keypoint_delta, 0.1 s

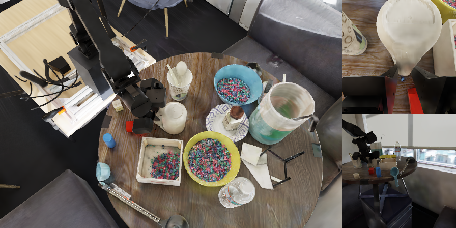R -41 685 345, 48 88 -4, -9 0 -100, 18. Camera 744, 1 89 45, 100 -1 0

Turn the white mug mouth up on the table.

R497495505499499480501500515
